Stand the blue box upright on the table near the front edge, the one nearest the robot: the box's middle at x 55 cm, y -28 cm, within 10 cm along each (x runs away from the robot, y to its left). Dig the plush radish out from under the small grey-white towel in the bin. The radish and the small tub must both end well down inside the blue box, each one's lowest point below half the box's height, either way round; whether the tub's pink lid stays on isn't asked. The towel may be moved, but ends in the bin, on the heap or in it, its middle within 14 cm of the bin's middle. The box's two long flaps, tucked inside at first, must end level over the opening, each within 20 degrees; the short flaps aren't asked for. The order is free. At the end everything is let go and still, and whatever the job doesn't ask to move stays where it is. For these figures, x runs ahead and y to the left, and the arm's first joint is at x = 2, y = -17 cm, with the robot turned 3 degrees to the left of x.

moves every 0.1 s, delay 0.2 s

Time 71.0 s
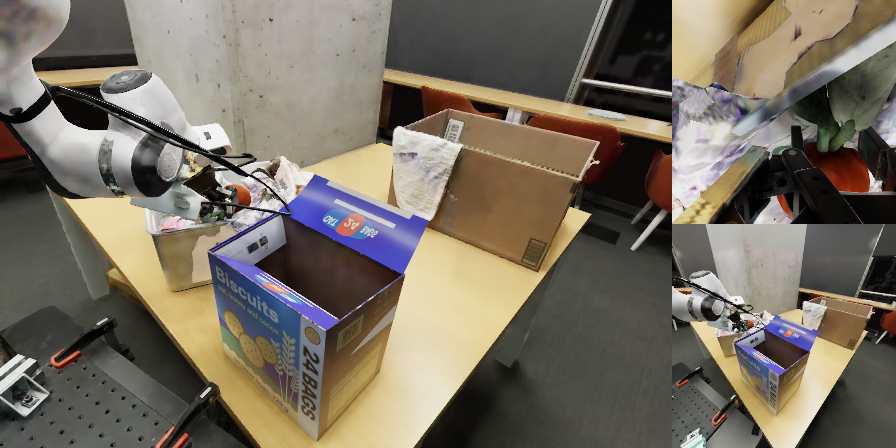C531 R442602424514587548404500529046e409473318

R501517511
R501517510
R501517510
R501514509
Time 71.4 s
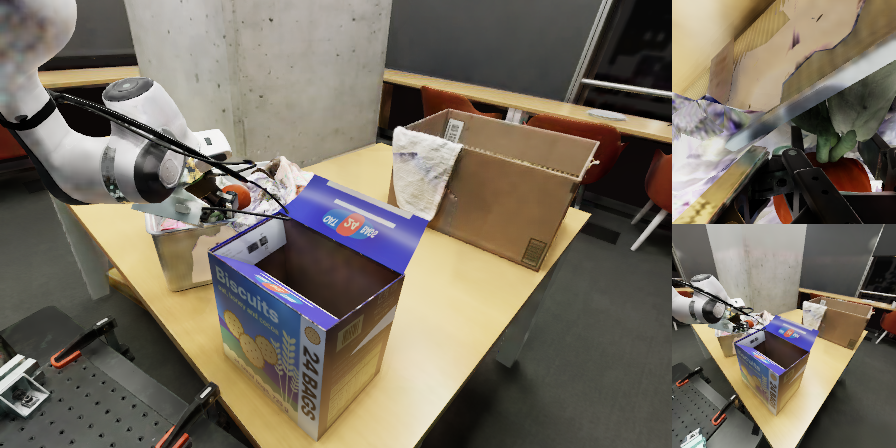C531 R442604425514587548404500529046e409474320

R501512509
R501511508
R501510507
R501510507
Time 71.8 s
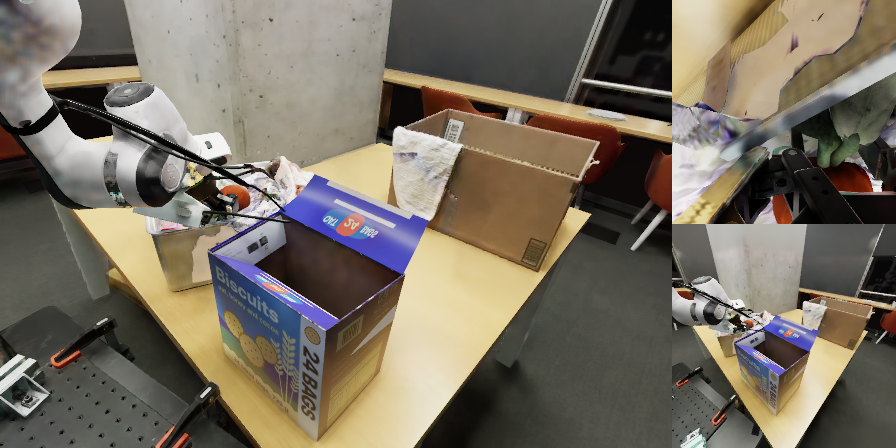C531 R442606425514587548404500529046e409475321

R501510507
R501509506
R502507505
R502504503
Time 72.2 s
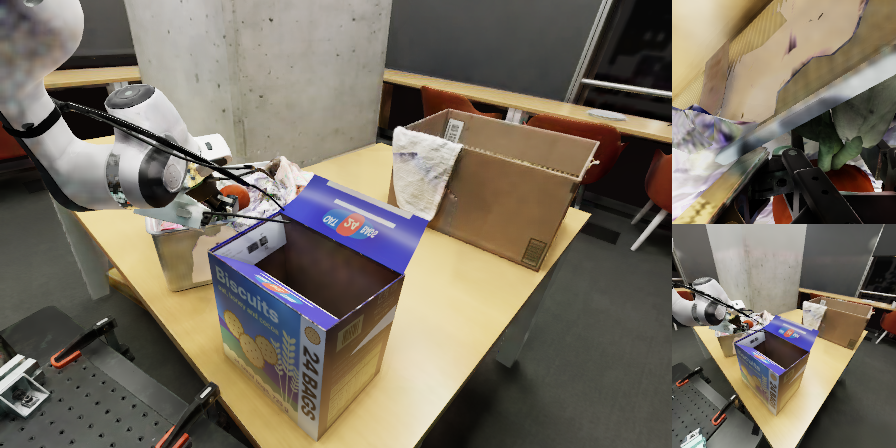C531 R442607426514587548404500529046e409476323

R502501501
hold
R501498498
R500498498
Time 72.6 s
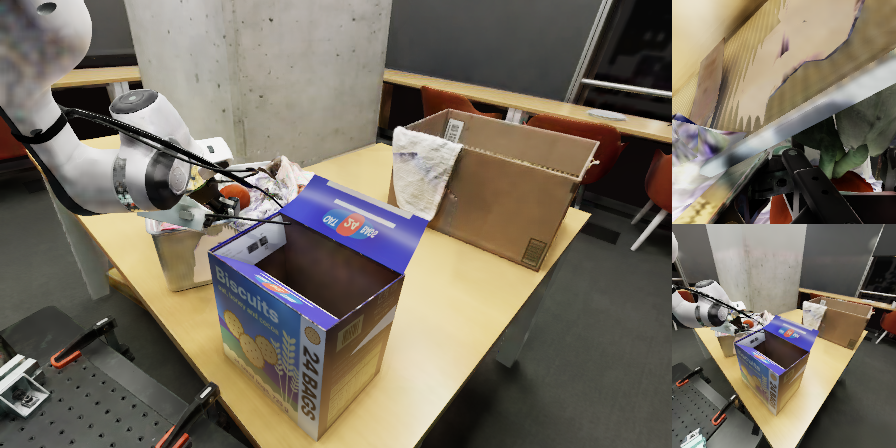C531 R442609427515587548404500529046e409477324

R500498498
R500498498
R500498498
R500498498
R500498498
R500498498
R500498498
R500498498
R500498498
R500498498
R500499498
R499499498
R499499498
R499496497500500500491
R498492496500500500491
R498493496500500500460
R497495498500500500464
R497498499500500501466
